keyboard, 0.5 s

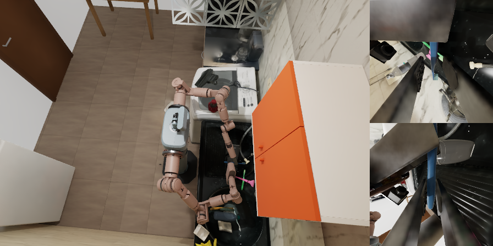R 371 1711 371, 8 61 79, -5 80 -60, 13. L 429 1706 370, 38 61 -70, 6 73 68, 33. Camera 1826, 0 92 39, 100 0 0

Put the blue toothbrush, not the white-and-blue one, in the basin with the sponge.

R> a6 r6 s39 k2 j1 x13 L> a21 r27 w31
